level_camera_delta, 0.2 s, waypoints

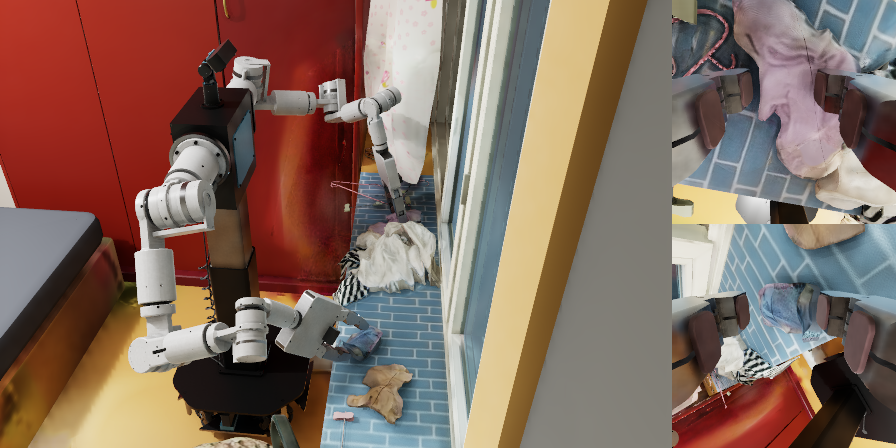R 49 1190 1173, 53 71 47, -54 70 -46, 83. L 239 1251 1878, 26 96 -7, 19 -12 -98, 81. Camera 1276, 0 56 83, 100 0 0

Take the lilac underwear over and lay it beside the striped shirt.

R506464510504491496501 L499501500500500500499
